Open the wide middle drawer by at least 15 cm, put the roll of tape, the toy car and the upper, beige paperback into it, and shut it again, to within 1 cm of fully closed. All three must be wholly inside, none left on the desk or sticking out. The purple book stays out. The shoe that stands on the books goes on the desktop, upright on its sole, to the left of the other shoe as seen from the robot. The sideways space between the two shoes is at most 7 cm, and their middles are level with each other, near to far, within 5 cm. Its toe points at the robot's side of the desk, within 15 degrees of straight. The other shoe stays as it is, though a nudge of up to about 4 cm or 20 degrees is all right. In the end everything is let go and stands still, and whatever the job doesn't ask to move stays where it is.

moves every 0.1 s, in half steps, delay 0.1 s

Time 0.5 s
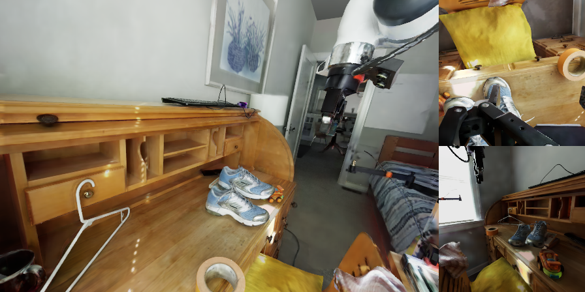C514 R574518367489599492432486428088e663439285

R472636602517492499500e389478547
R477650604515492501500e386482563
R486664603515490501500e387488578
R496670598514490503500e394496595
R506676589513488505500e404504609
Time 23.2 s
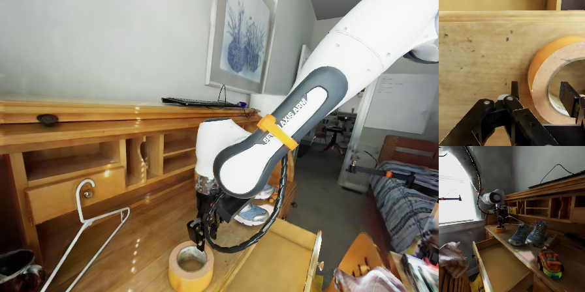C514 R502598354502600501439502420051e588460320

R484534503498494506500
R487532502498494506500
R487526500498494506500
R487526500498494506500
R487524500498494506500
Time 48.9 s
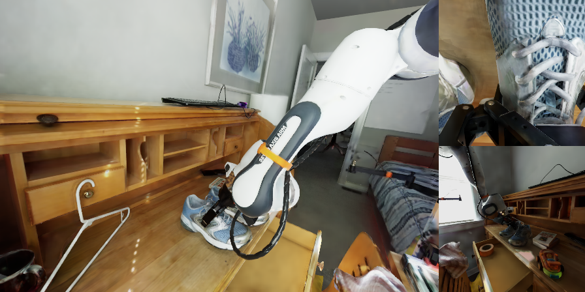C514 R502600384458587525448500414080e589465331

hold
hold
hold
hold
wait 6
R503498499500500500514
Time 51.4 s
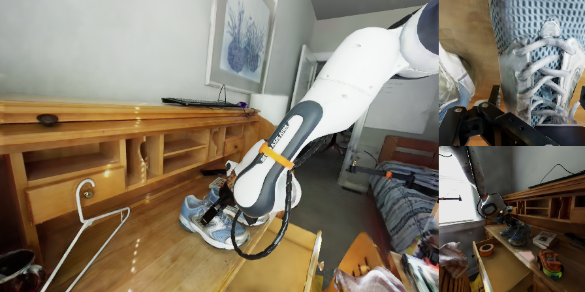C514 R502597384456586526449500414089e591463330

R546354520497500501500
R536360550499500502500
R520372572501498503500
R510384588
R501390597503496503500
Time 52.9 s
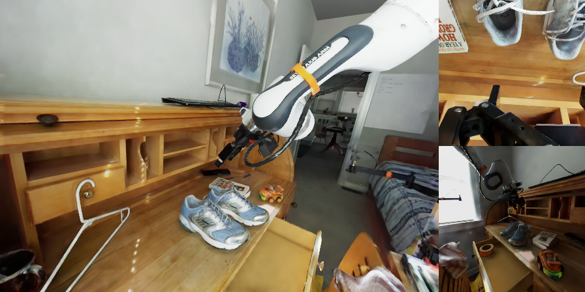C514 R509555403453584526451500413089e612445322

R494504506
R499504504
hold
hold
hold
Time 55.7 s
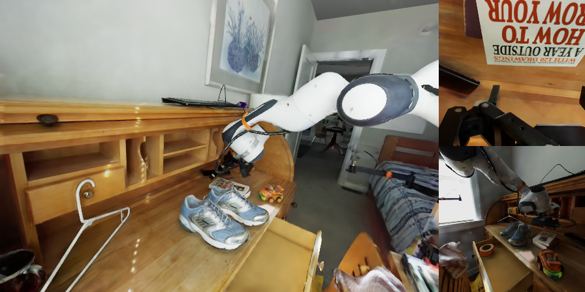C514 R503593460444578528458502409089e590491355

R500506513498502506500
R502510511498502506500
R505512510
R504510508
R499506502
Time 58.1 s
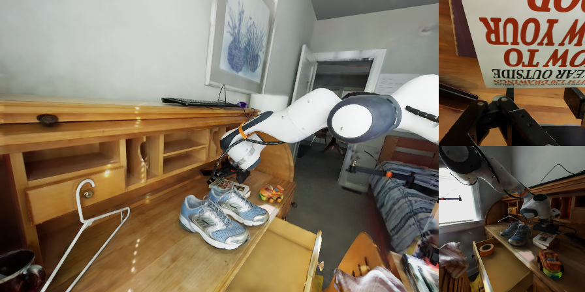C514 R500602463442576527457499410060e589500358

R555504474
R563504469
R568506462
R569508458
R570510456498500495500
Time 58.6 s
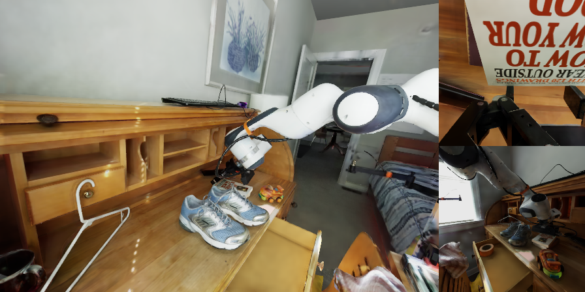C514 R506601462440575529456500410060e593495359

R562512460498500495500
R553512461498498493500
R540502469498498493500
R530490474498498493500
R527464476493502496500
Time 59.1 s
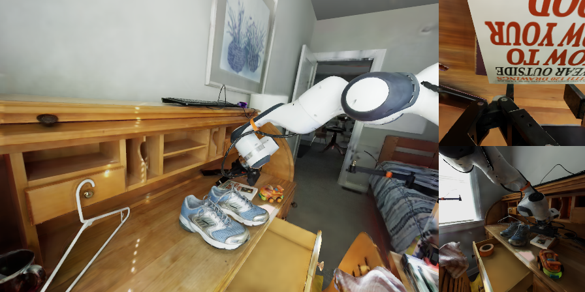C514 R512600459440575529457500410060e596489360

R529438476490506499500
R544438471479514506500
R557444464470522513500
R568462456462526519500
R576474452457528521500
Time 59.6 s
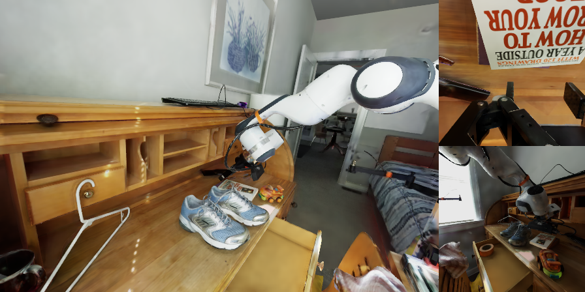C514 R516593457439574528451492413060e600482358

R572478449454530524500
R568478449454530524500
R564476448456530525500
R562474447456530525500
R560476447456532525500
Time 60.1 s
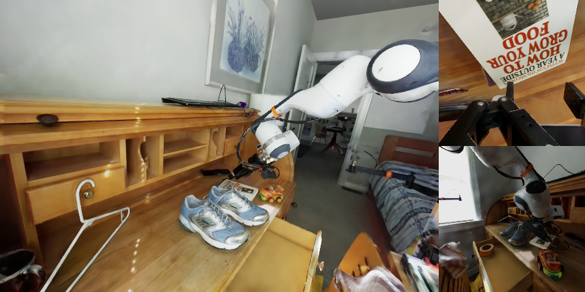C514 R528590452432570522440465428060e608473358

R560478449456534525500
R558480448457534526500
R555484449458536524500
R553486448460536524500
R551490450461538523500
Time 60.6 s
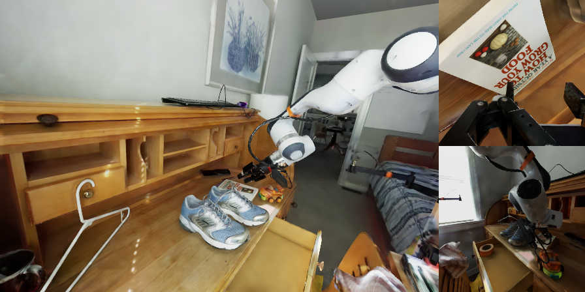C514 R538589447426564521436441451060e616467358

R551492450461538523500
R550494452461540523500
R548494453461540523500
R547496455463540523500
R547496455463540523500
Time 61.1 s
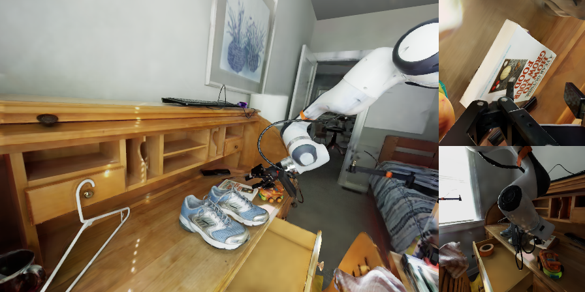C514 R546590441423558527436426480060e621464357

R546496457463540523500
R546498457463540523500
R546502459463542523500
R532512469470532519500
R518520477478522516500
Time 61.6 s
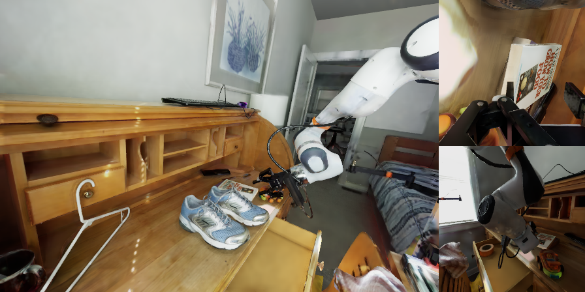C514 R554593436424555534445417509060e624461356

R507522485483514511500
R501524492487510508500
R498526495489508507500
R497526497489506507500
R496526499492506506500
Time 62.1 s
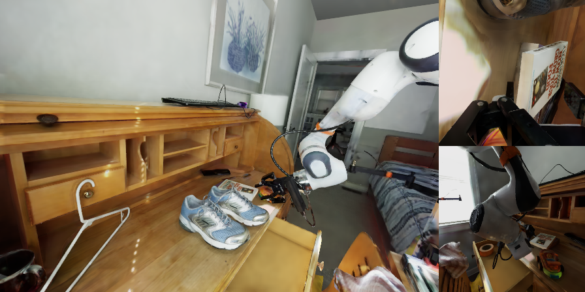C514 R555597433424553537449416518060e625462357

R497526501492506506500
R498526506492506504500
R497522508494504504500
R497516508495504502500
R497510508497504503500
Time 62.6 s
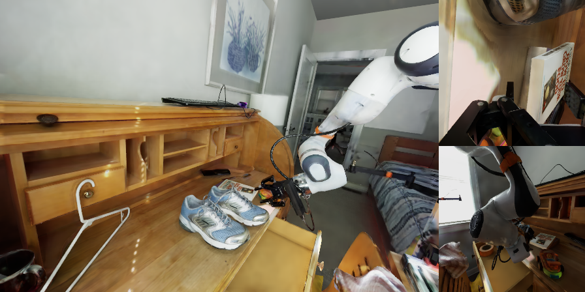C514 R555600432424553537451416521060e625464358

R497508508
R498506506
R498506506
R499506504
R499506504
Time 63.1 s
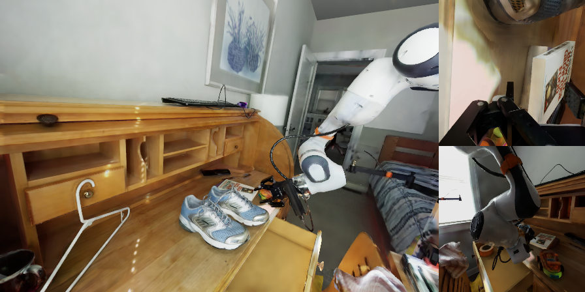C514 R555601433424553537452415522060e624465359

R501504503
hold
hold
hold
hold
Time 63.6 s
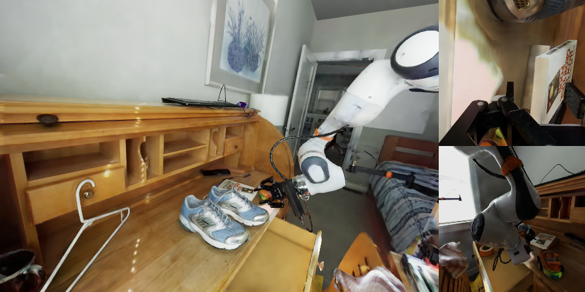C514 R555602433424553537452415522060e624466360

hold
hold
hold
hold
hold
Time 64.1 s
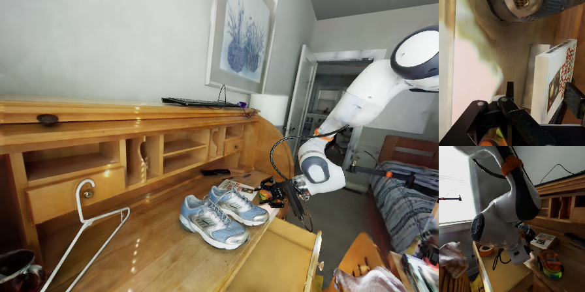C514 R555602433424553537453415523060e624466359

hold
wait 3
R487498506
R475500511
R475500512
R472504514
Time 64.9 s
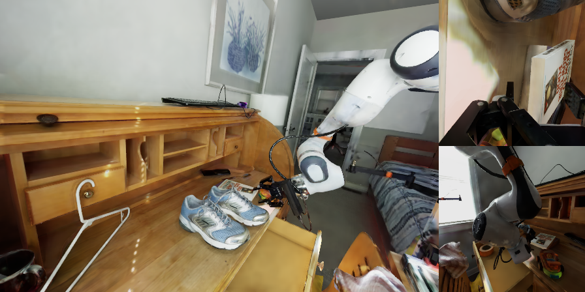C514 R553601434423552537453415523060e624466359

R477510513
R480516514
R487518513
R488520511
R487520513
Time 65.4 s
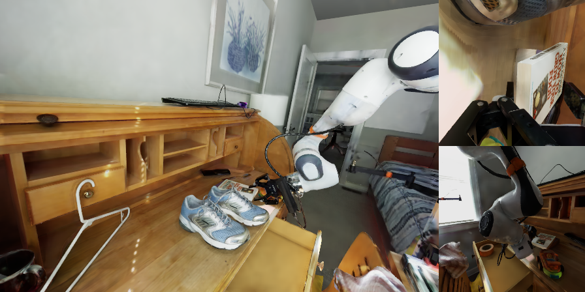C514 R549599436423551537453414522060e622466359

R485518512
R483518513
R488516511
R493516508
R497516508
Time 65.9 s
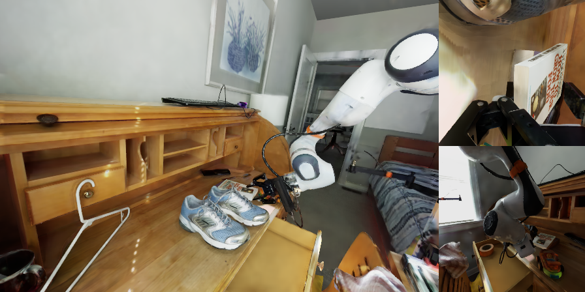C514 R546600437423552537453414522060e621468360

R500516506
R500516506
R499514504
R497510501
R498504499
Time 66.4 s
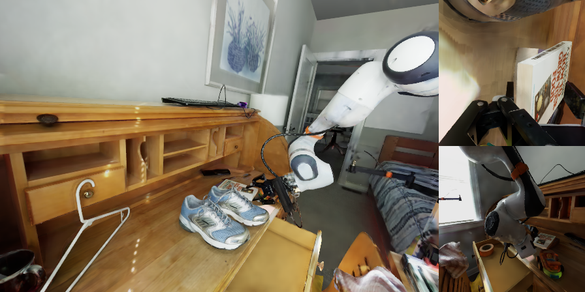C514 R546601438424553537453415523060e620469361

hold
hold
hold
hold
hold
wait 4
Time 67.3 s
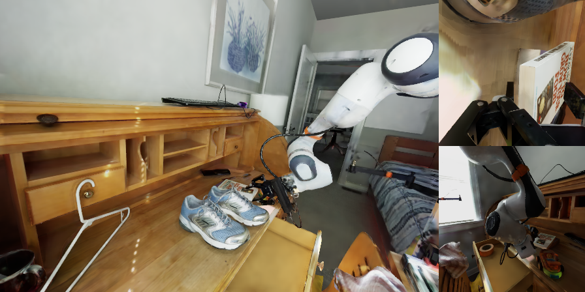C514 R546602438424553537452415524060e620469361

hold
hold
hold
R499494497500500500460
R499488497500500500460
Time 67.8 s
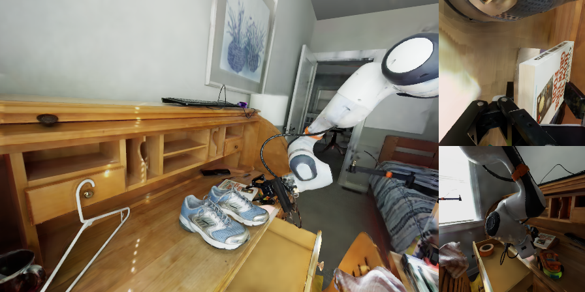C514 R546602438424553537452415523060e620469361

R501484498500500500460
R501480498500500500460
R501456498500500500464
R503436497498500499470
R504422493498500499471
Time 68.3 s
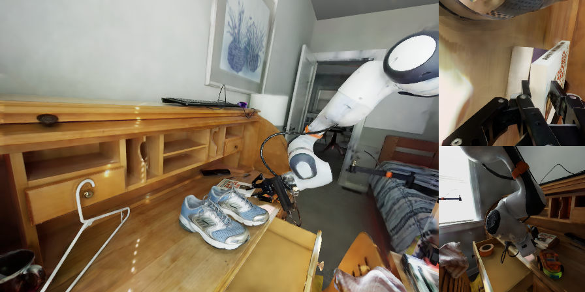C514 R546599439424552538453415522028e621468360

R506414489496500499473
R510412482494498498475
R516412478492498497477
R552416465493488496479
R585418455491478495481
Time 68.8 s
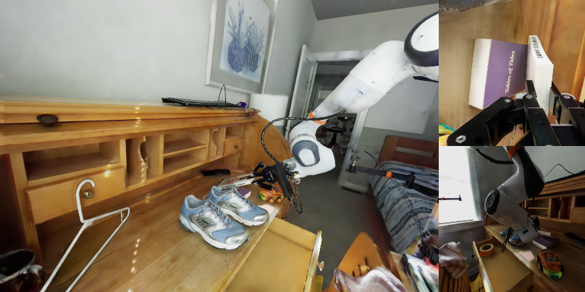C514 R545584440424552539453414521019e623459353

R604428449491472495482
R604430449492472497482
R596436446492472499490
R568452449491478501490
R562456443491474501490
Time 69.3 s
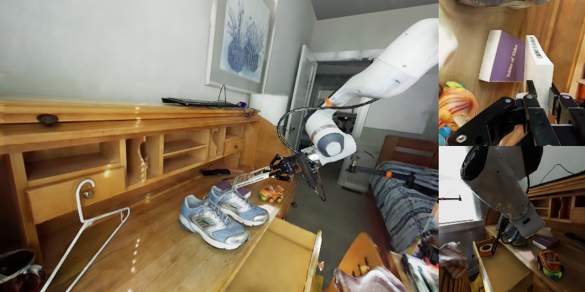C514 R563574435422556527446417514018e631450344

R561458438492468499490
R562458437490466499490
R564458429491460497490
R561460421491454497490
R551468412491448495490
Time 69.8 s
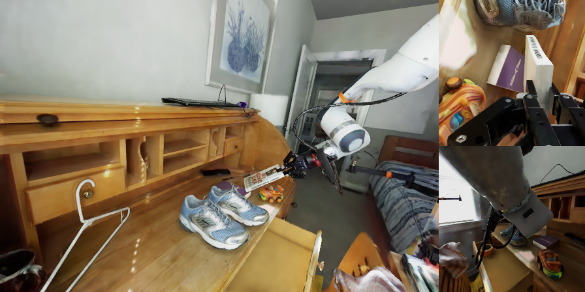C514 R574568427419557511442418502018e636446339

R544476409491446495490
R533484408491446495490
R525490409494444494490
R520494412496442494490
R518496415498442495490
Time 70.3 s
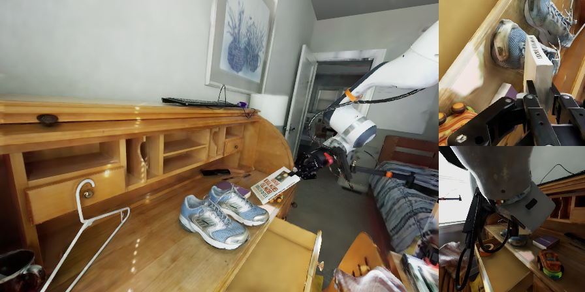C514 R581566413422560483442420484018e638445336

R517498419498442495490
R517500419498442495490
R514506420496440494490
R511514419496440492490
R506530415496440492490
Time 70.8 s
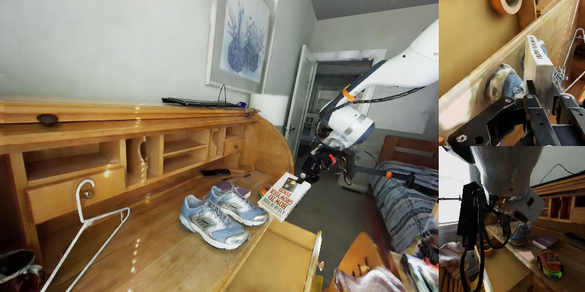C514 R583567400432562462448422466018e638445336

R502544414496440492490
R503536436496454494490
R498550444494466494490
R497562453494474494490
R495576452496476494490
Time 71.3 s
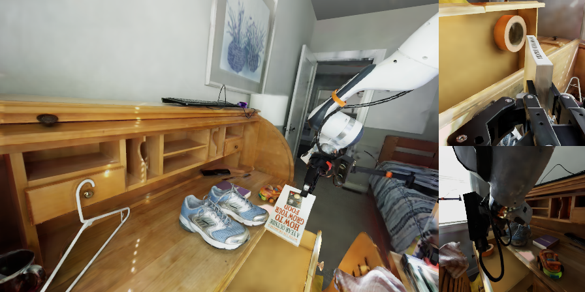C514 R581573385448564444460423450018e635447340

R498568463496480494490
R493574464496486494490
R492580468498490493490
R488590468498492493490
R490574473498494495490
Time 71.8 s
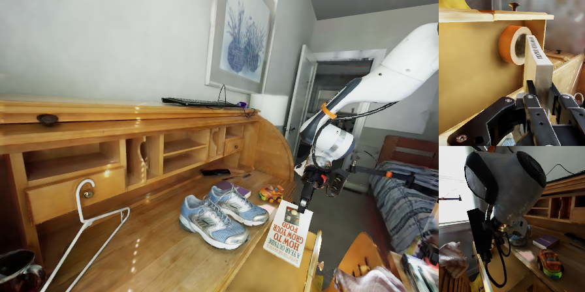C514 R579586380453564440463423448018e632451346

R484576471497496497490
R480580472
R476586473
R479572474
R481568476
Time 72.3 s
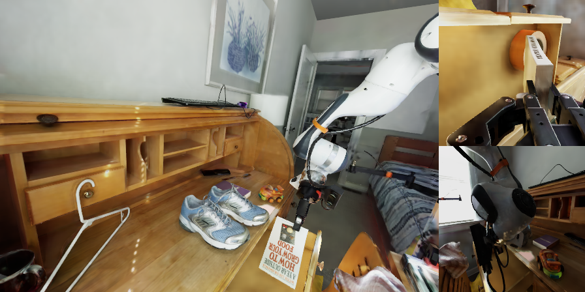C514 R576600375455565439463424446018e629457353

R483562482
R485556489
R486546491
R489542496
R492536499
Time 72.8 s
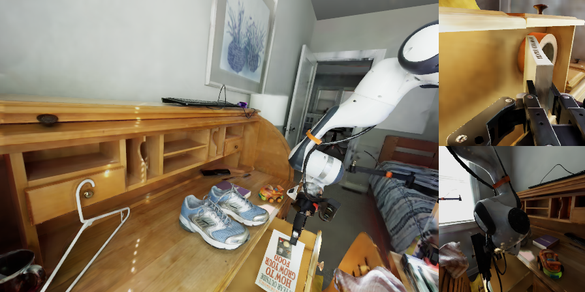C514 R573610372455565439463424447018e627463358

R493532502
R496524501
R496522501
R496524499
R496526499
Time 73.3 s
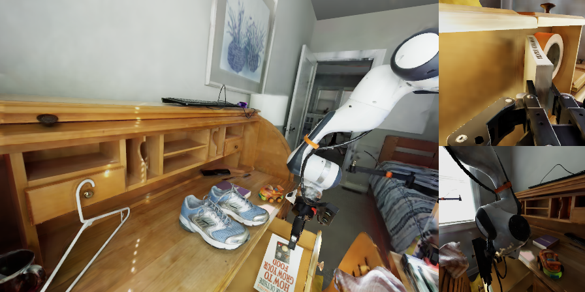C514 R573614372455565439463424447018e626466360

R496528499
R496522499
R496516499
R496512499
R496508499
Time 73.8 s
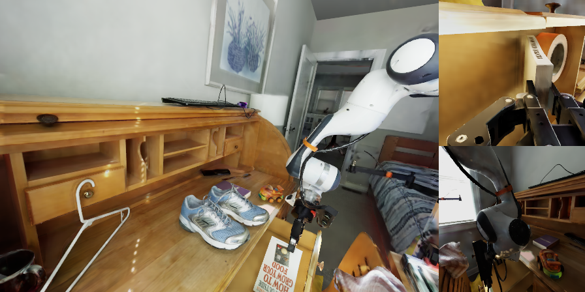C514 R573617372455565439463424447018e626468362

R496508499
R497506497
R501506498
R503504499
hold
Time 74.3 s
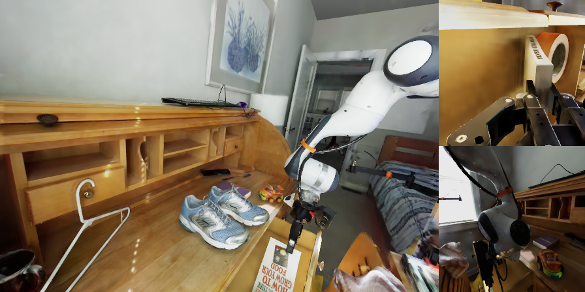C514 R572618372455565438463424447018e624469362

hold
hold
hold
hold
hold
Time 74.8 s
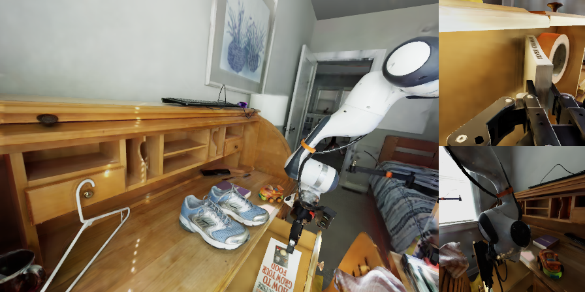C514 R573618372455564438463424447018e624469362

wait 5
R498492499498500499540
R497486497498500499540
R494488492503500497540
R492494487508500494534
R494504487513500492524
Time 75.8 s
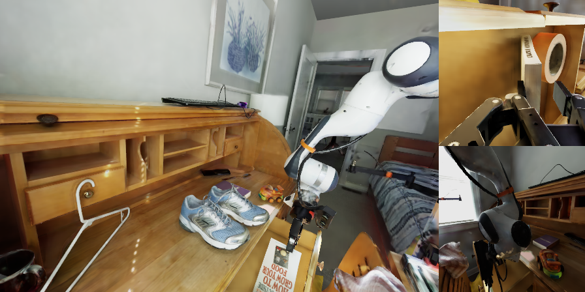C514 R572617371455564437463423449043e624469362

R497514490517500489514
R507530498522500484505
R513542505525500481500
R518552508528502480500
R520558509530502481500
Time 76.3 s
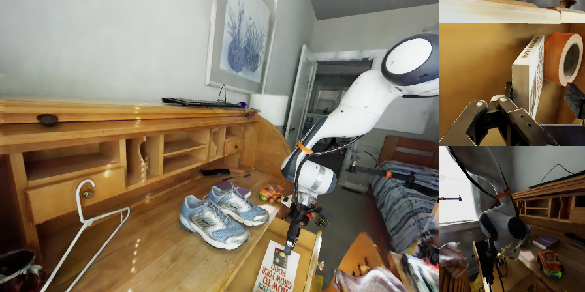C514 R571622372460572443458431442062e620469361

R520562509527500482500
R519566506527500482500
R517564506525500483500
R516560503522500484500
R515550501519498487500
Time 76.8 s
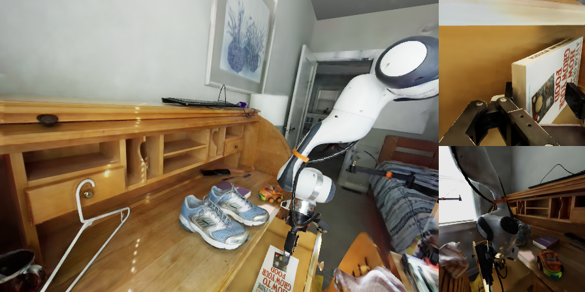C514 R573633374468583455451445433062e615471361

R514540503517498489500
R518526510513498494500
R521516518510500495500
R528502529507500498500
R530496536507500498500
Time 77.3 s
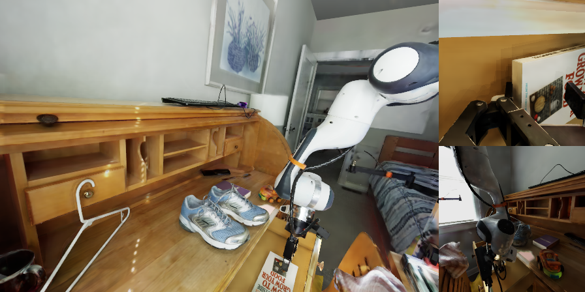C514 R574638375472587460448451430062e612474361

R529464538
R528432535504500499500
R533390539505510498500
R542358544509522492500
R550338540510530489500
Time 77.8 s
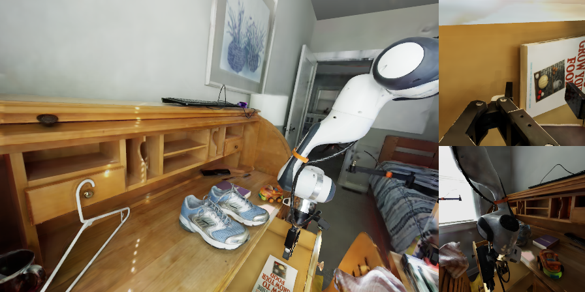C514 R577632383470588463444453432062e615469358

R556330534511534487500
R556328528509534486500
R557332526509536486500
R559336524509536486500
R559340524509538486500
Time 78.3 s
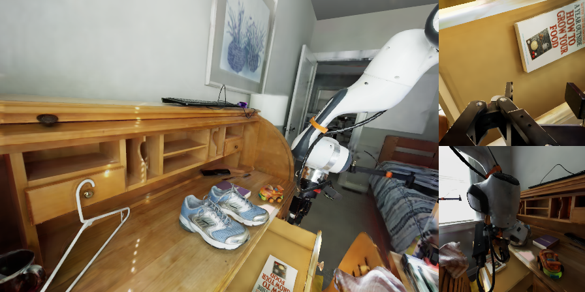C514 R584604395468591475427460445062e622452342

R548386508508526488500
R534432493505514491500
R524472481502504494500
R520498479502500494500
R518506485502498494500
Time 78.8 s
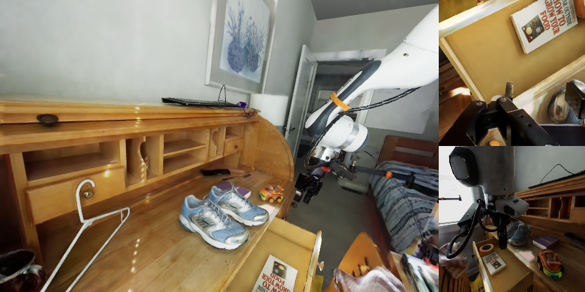C514 R588586399468593483419463455062e629442329

R518504489502498494500
R515500494504498495500
R511498499
R506496502
R502496501
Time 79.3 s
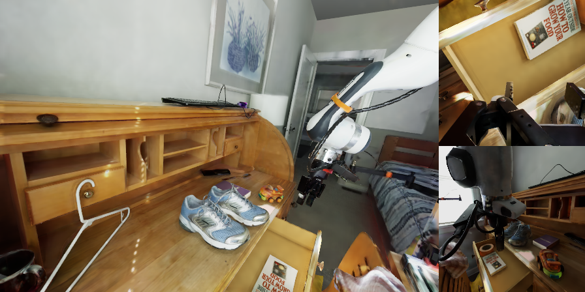C514 R590587397470594482418465454062e630442328

hold
hold
hold
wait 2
R497502514503492499500e497504509
R491504545510470497500e488514530
